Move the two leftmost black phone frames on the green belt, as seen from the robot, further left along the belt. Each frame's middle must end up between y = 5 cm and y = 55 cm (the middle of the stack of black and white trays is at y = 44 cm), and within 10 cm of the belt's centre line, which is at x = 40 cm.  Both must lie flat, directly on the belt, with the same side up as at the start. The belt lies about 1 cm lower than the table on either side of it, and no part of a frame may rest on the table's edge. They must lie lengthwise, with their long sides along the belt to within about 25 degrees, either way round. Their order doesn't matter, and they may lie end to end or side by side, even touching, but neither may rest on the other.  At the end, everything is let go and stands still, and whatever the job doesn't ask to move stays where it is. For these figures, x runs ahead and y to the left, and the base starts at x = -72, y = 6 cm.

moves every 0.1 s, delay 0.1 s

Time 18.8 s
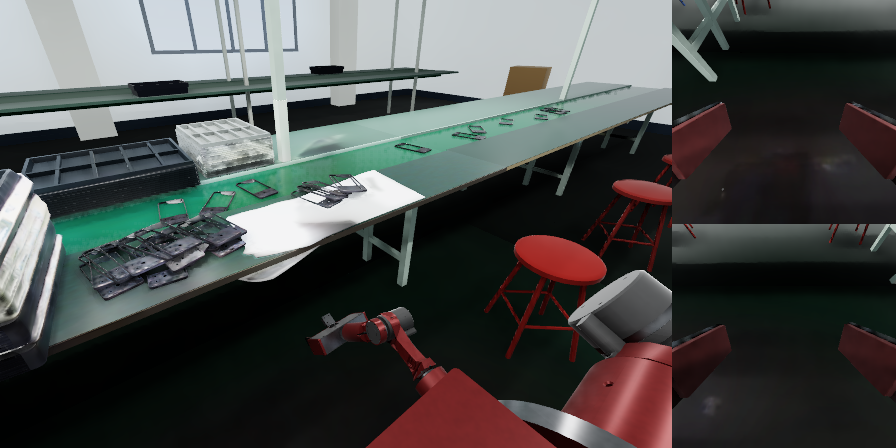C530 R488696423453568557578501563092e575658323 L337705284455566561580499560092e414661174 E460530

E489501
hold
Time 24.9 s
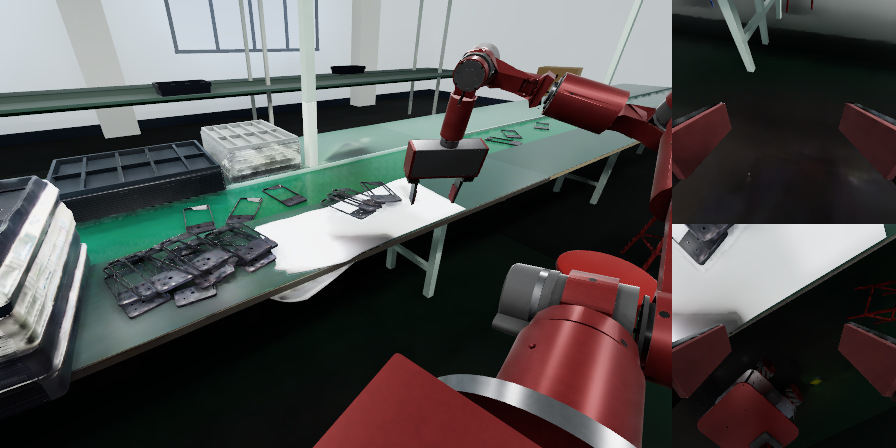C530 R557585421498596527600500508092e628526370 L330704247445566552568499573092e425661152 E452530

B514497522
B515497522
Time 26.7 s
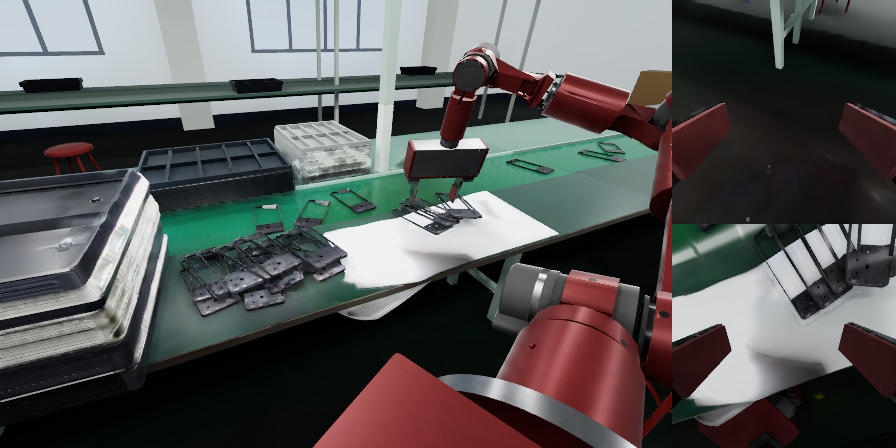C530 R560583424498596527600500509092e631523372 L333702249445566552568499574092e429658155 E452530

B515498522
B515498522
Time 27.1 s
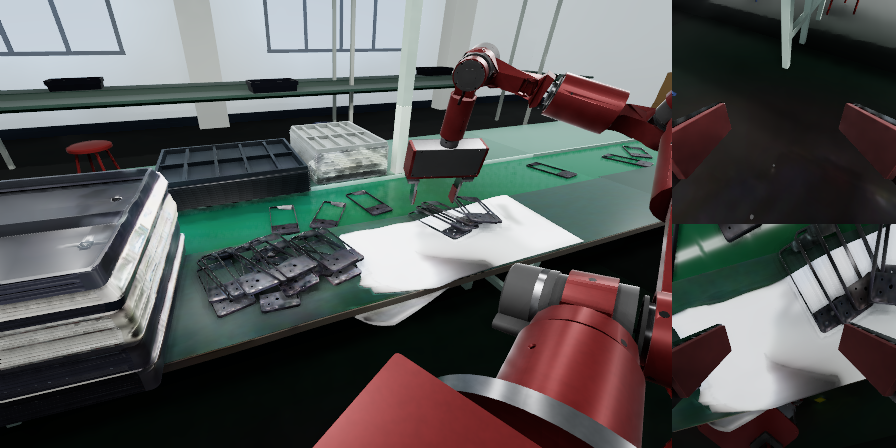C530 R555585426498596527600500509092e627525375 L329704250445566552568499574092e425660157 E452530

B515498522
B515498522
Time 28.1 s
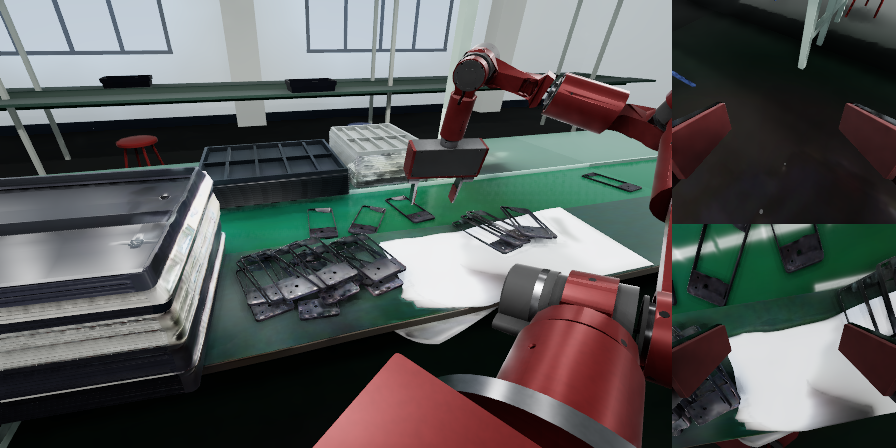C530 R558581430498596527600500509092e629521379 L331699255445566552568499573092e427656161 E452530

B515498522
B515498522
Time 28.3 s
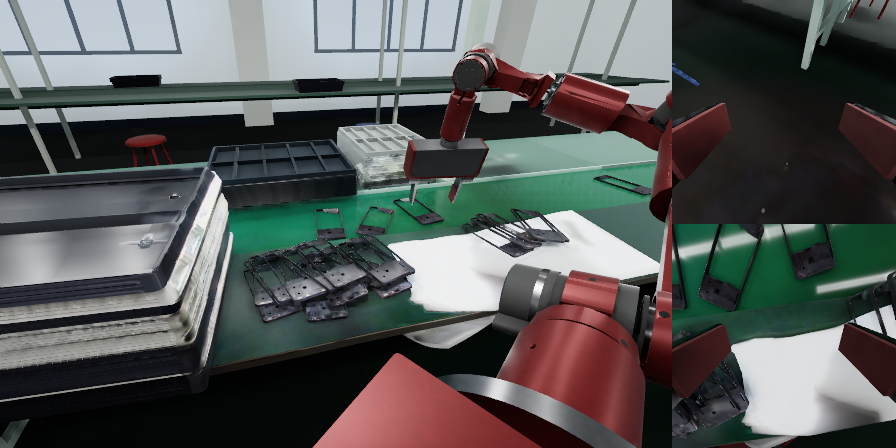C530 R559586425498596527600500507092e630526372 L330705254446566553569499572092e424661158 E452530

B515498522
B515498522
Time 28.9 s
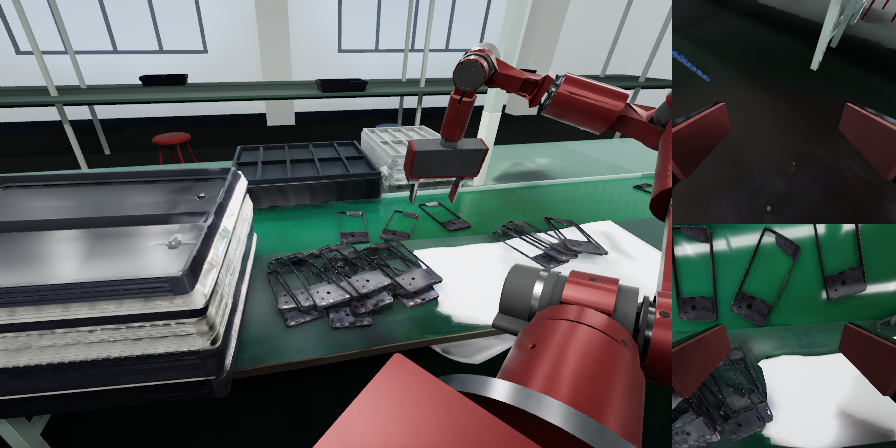C530 R555587429498596527600500507092e626528376 L326706257446566553569499572092e420663162 E452530

B516498522
B516498522
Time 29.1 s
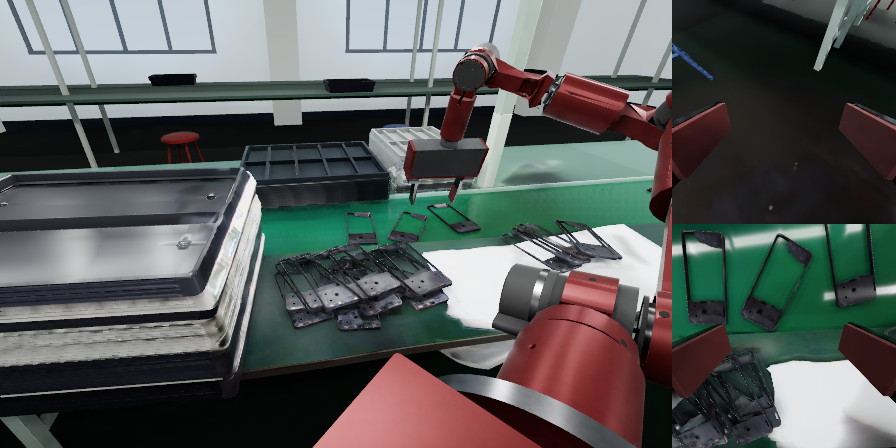C530 R558585426498596527600500509092e629525375 L331704251445566552568499574092e427660157 E452530

B516498522
B515498522
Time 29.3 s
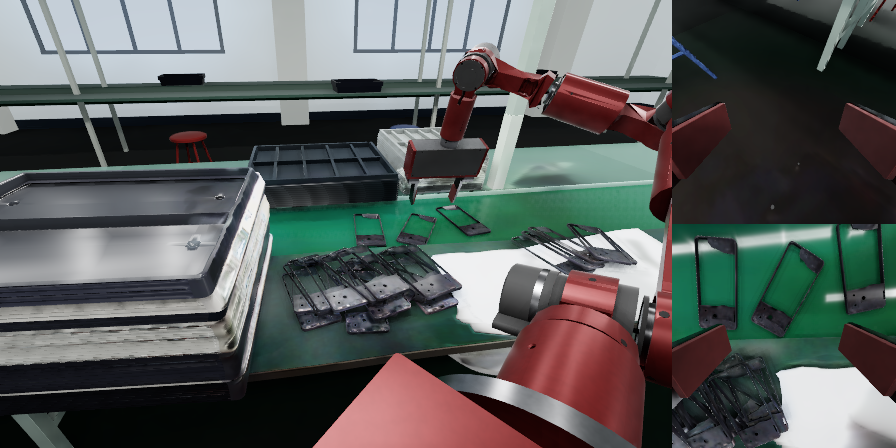C530 R557587425498596527600500508092e628528374 L329706252445566552568499573092e425663157 E452530

B515498522
B515498522
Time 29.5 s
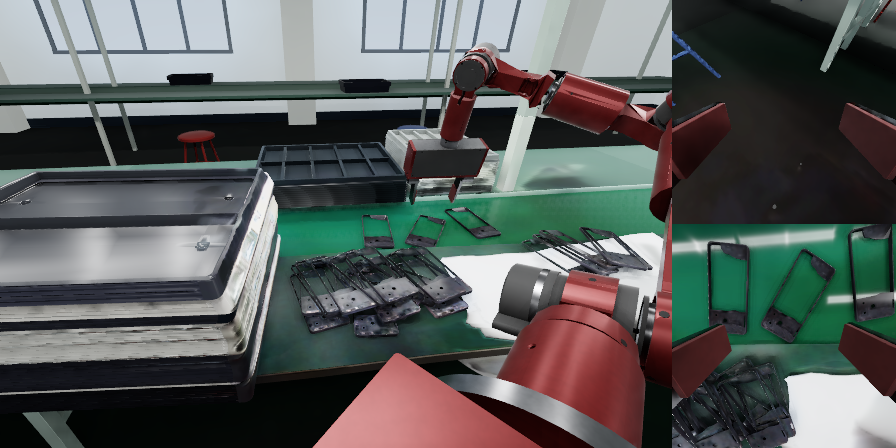C530 R557585429498596527600500509092e628526379 L331704253445566551567499574092e428661160 E452530

B515498522
B515498522
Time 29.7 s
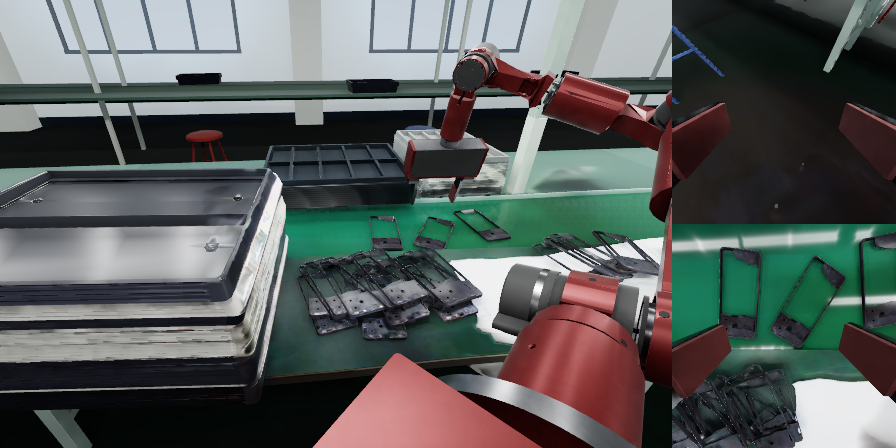C530 R557585430498596527600500509092e628526379 L331704253445566551567499574092e428661160 E452530

B515498522
B515498522
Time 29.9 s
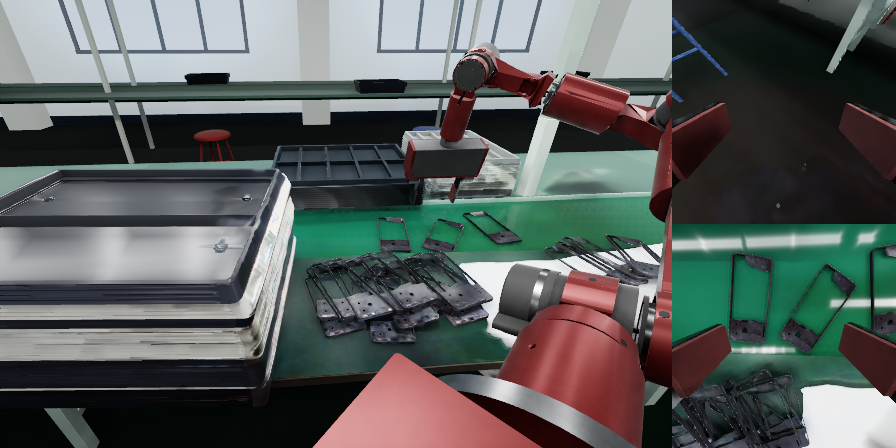C530 R554588426498596527600500508092e625528374 L326706253445566552568499573092e421663158 E452530

B512499517
B508500511
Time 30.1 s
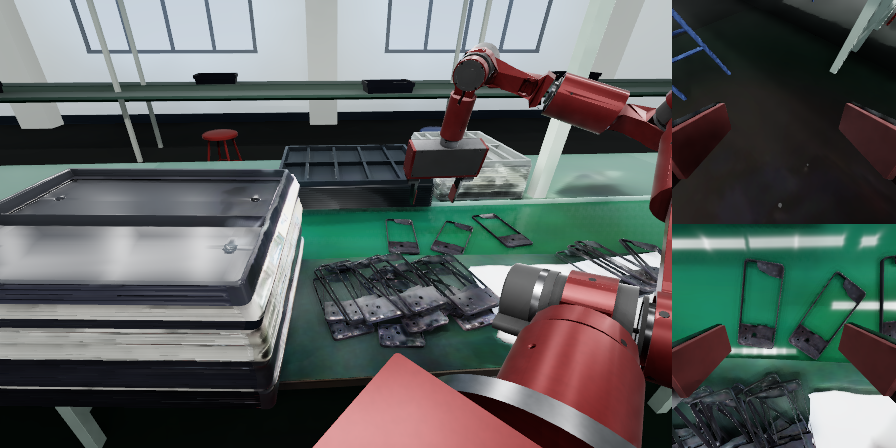C529 R556584428498596527600500508092e628524376 L329703254445566552568499573092e424659160 E452530

B504500506
hold
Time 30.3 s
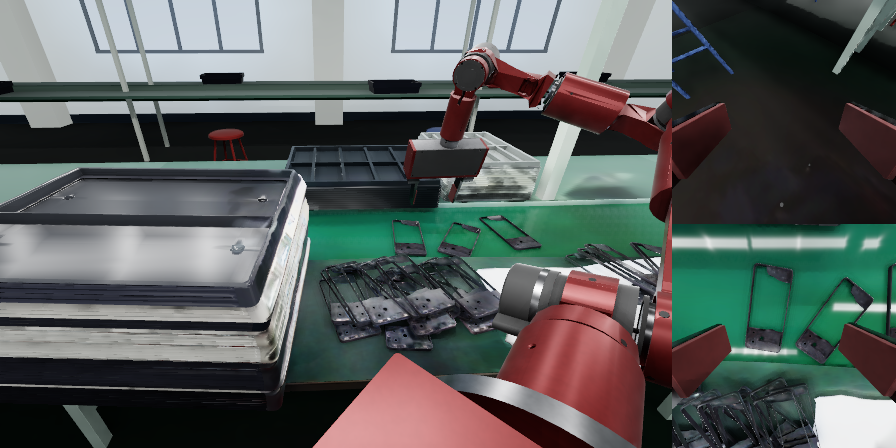C530 R559586426498596527600500508092e630527374 L331705252445566552568499573092e426662158 E452530

hold
hold
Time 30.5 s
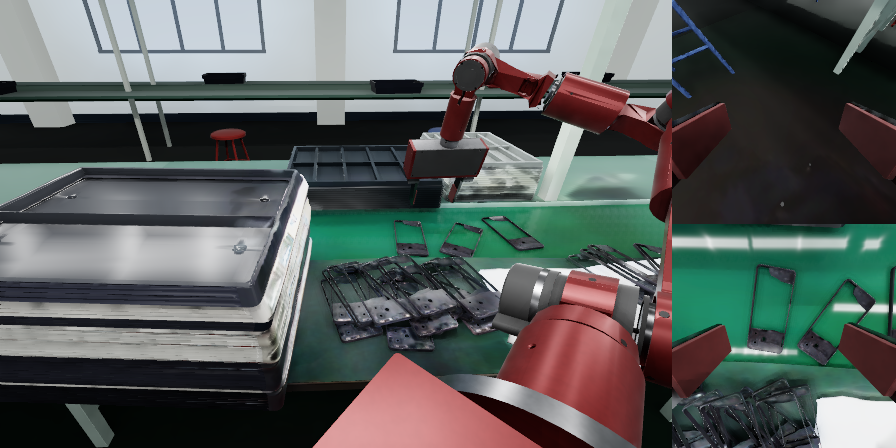C530 R559586426498596527600500508092e630527374 L331705253445566552568499573092e426662158 E452530

hold
R498505500498501500500e496498502
R492518501493503500500e488495509
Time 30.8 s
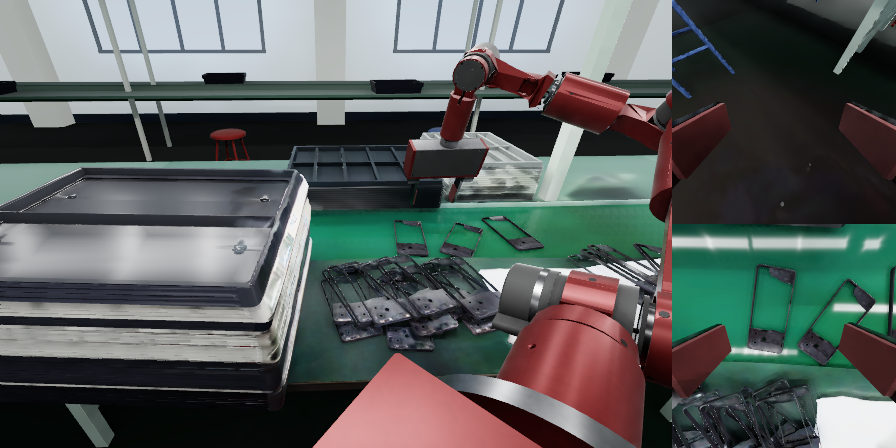C530 R559587426498596526600500508092e630527374 L331705253445566552568499573092e426662158 E452530

R487532503488506500500e478494516
R485543504485509500500e472495521
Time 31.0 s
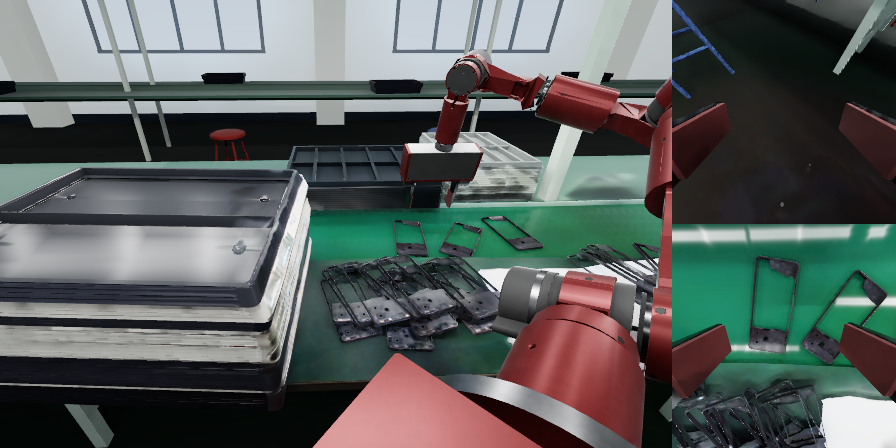C530 R557591426499598520600501504092e627526377 L331705253445566552568499573092e426662158 E452530

R486547504485510500500e470498522
R490543503487509499500e474502520
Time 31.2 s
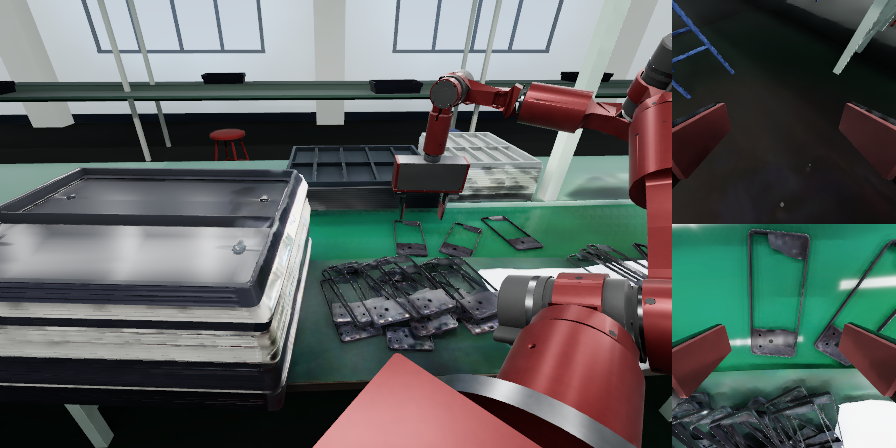C530 R553601427499600509600501497092e621525381 L331705253445566552568499573092e426662158 E452530

R495528502492506499500e483503513
R499511500497502499500e494501505
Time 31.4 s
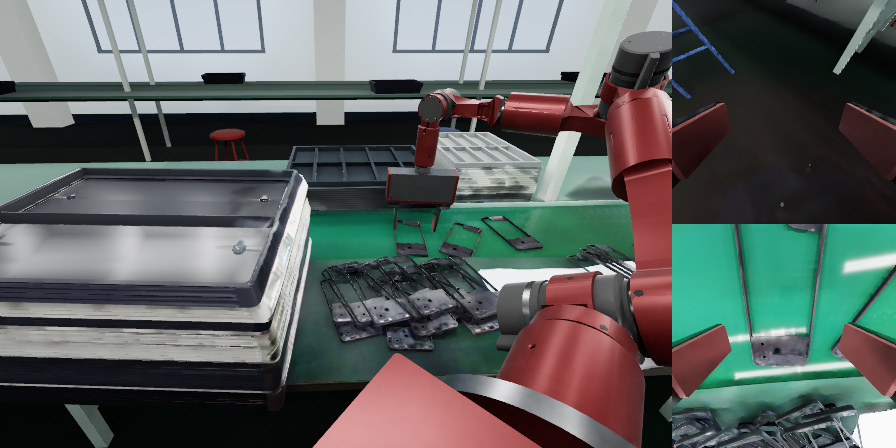C530 R551609428500600500600500491092e616525385 L331705252445566552568499573092e426662158 E452530

R500503500
hold
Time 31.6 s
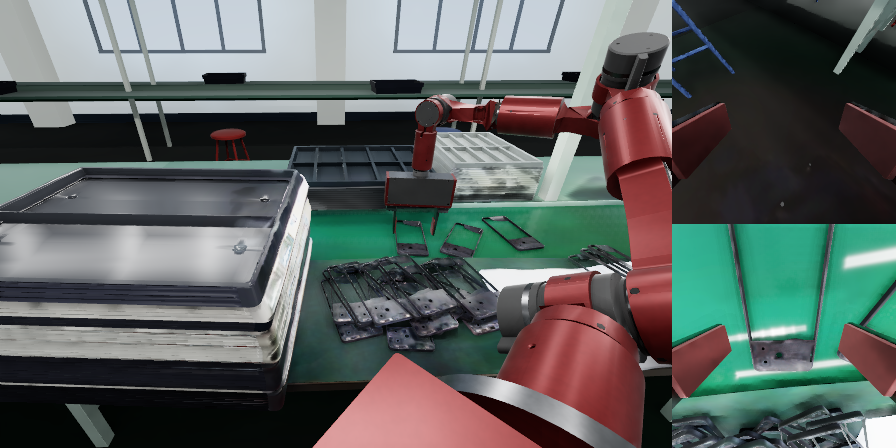C530 R551610428500600499600499490092e615525386 L331705253445566552568499573092e426662158 E452530

hold
hold
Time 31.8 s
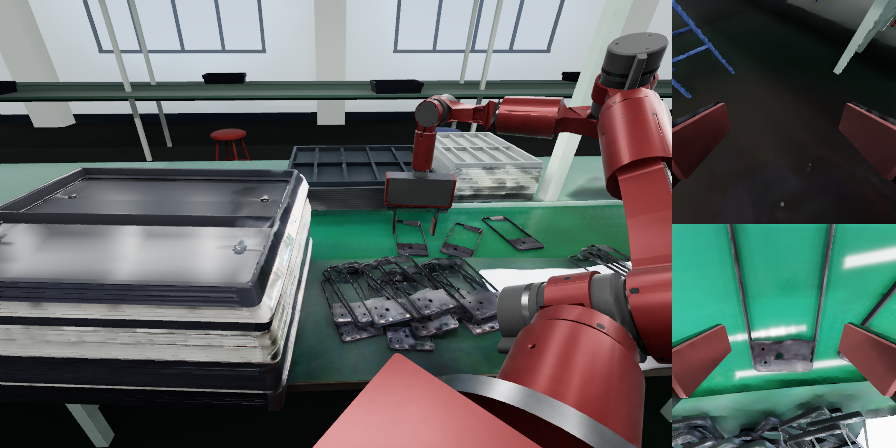C530 R551610428501600499599499490092e614525386 L331705253445566552568499573092e426662158 E452530

hold
R500504503
R499509507
R499510508500501500500
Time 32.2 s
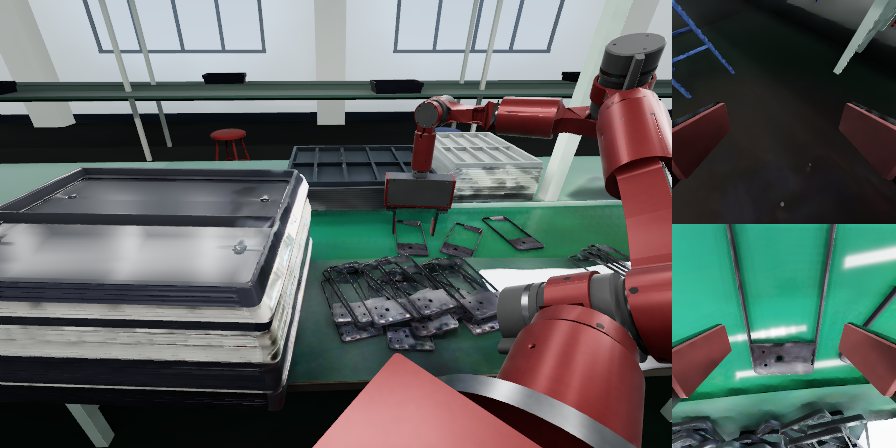C530 R551612429500600499599499490092e614526386 L331705253445566552568499573092e426662158 E452530

R500510507
R501510506
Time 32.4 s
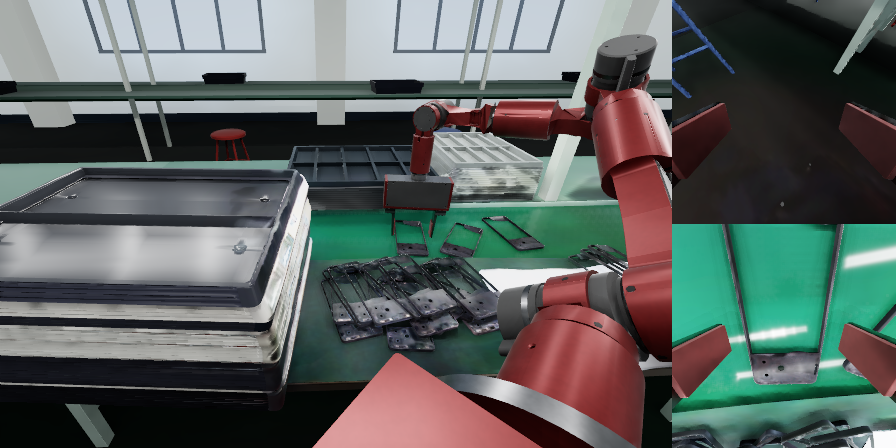C530 R551614431500600499599499489092e613526387 L331705253445566552568499573092e426662158 E452530

R501509506
R500506504
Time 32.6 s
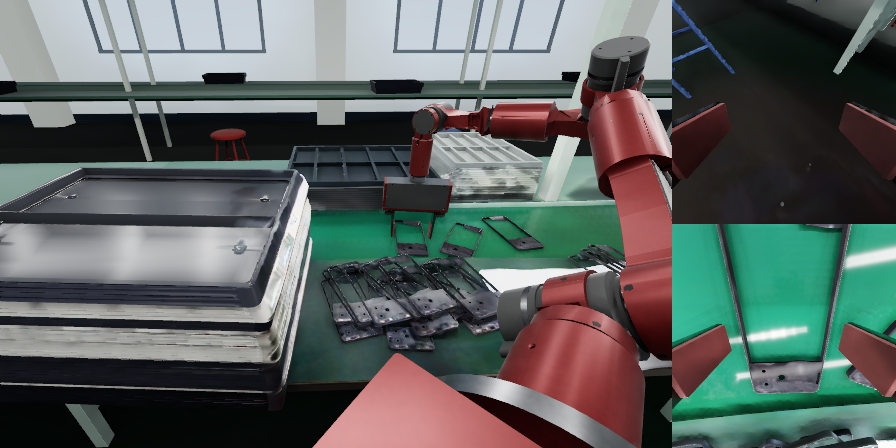C530 R551616432500600499599499489092e612527388 L331705253445566552568499573092e426662158 E452530

R500505503
R501504503
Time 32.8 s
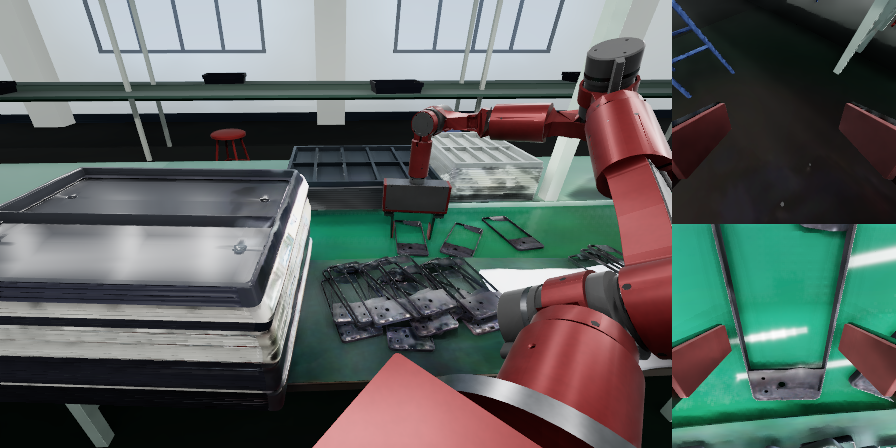C530 R551617433501600499599499489092e612527388 L331705253445566552568499573092e426662158 E452530

R501502501500500500493
R500501500500500500493
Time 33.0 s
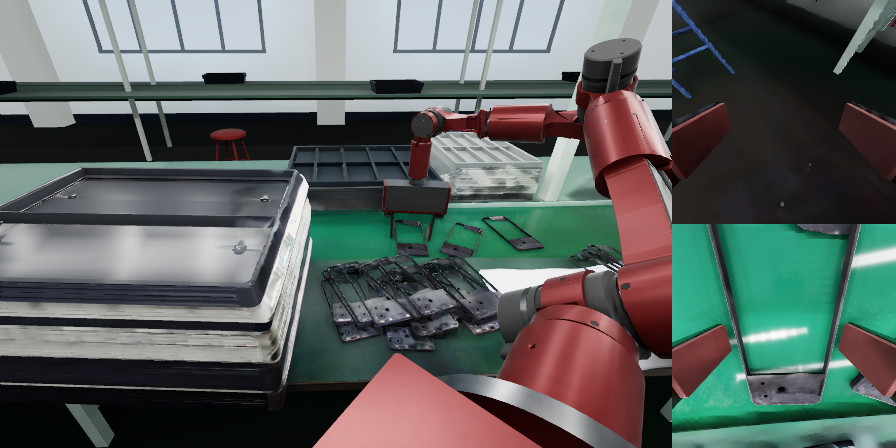C530 R551618433501600499599499489090e611527388 L331705253445566552568499573092e426662158 E452530

R500500500500500500487
R500500500500500500487
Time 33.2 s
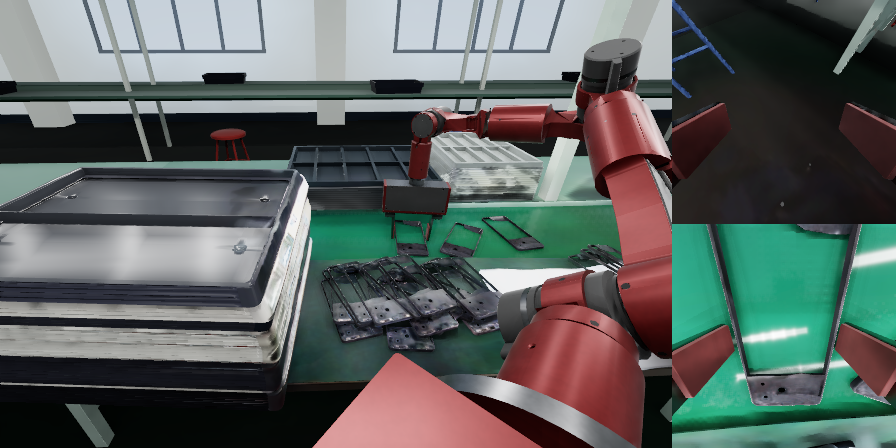C530 R551618433500600499599499489082e611527388 L331705253445566552568499573092e426662158 E452530

R500500500500500500487
R500500500500500500487
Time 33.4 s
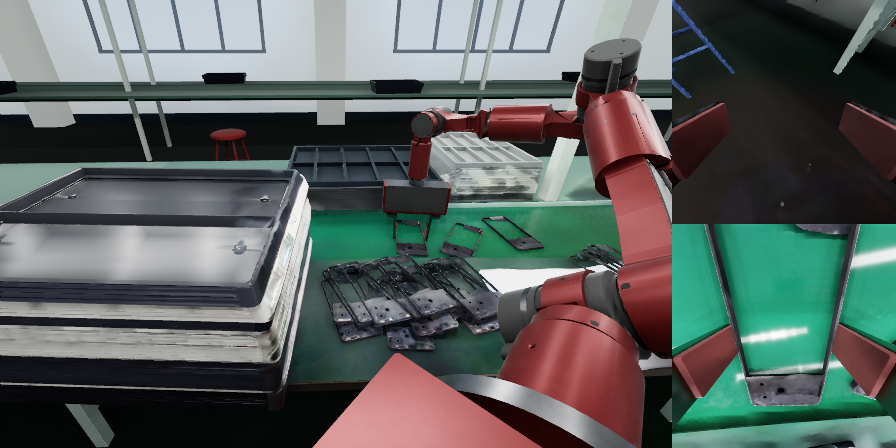C530 R551618433500600499599499489077e611527388 L331705253445566552568499573092e426662158 E452530

R500500500500500500487
R500500500500500500493
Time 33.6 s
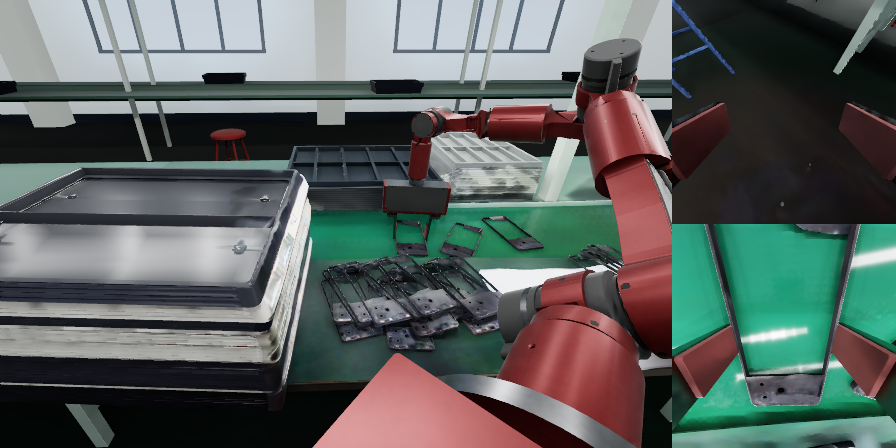C530 R551618433500600499599499489077e611527388 L331705253445566552568499573092e426662158 E452530

R500500500500500500493
R500494500500500500493
